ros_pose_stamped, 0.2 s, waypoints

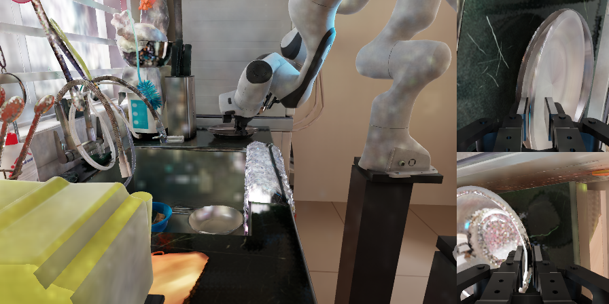R 356 -611 111, 47 -6 -88, -88 11 -47, 8. L 477 -359 61, 20 -75 -63, 17 -61 78, 16. Camera 432 704 296, 7 -95 -29, -100 -7 0
right_pose: {position: {x: 0.3558, y: -0.6109, z: 0.1114}, orientation: {x: -0.642, y: 0.727, z: -0.181, w: 0.161}}
right_gripper: {position: 0.0080}
left_pose: {position: {x: 0.4770, y: -0.3585, z: 0.0613}, orientation: {x: 0.895, y: 0.121, z: 0.055, w: 0.427}}
left_gripper: {position: 0.0160}

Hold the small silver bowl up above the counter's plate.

right_pose: {position: {x: 0.3554, y: -0.6120, z: 0.1114}, orientation: {x: -0.643, y: 0.727, z: -0.181, w: 0.160}}
right_gripper: {position: 0.0000}
left_pose: {position: {x: 0.4738, y: -0.3493, z: 0.0697}, orientation: {x: 0.894, y: 0.118, z: 0.053, w: 0.428}}
